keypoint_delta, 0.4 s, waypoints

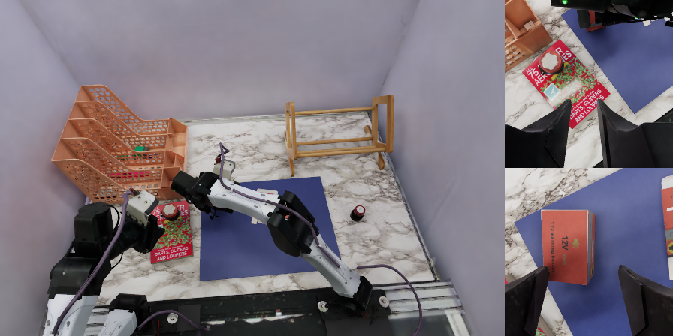R -125 870 468, 17 76 63, 95 5 -32, 82. L -268 721 303, 42 56 71, 86 1 -52, 31. Camera 934, -1 83 56, 100 2 0

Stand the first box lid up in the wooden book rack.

R498507523498503493491504500 L500502498497504498505505494
